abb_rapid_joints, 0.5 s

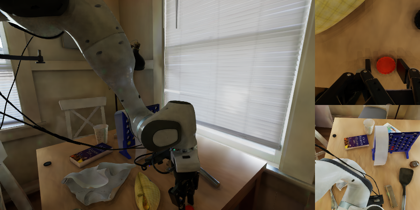R joints -17 42 -9 -112 1 156 66, 550 -279 21, 0 -10 -100, 100 1 0, 45. Camera 181 -517 461, 69 69 -23, 70 -71 -1
MoveAbsJ [-17.0,41.9,-8.7,-111.7,0.6,156.1,66.1], vmax, fine, tool0;
g_MoveTo 45.4;

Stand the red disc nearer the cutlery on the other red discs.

MoveAbsJ [-16.5,43.1,-9.1,-110.6,0.4,156.2,67.8], vmax, fine, tool0;
g_MoveTo 44.8;
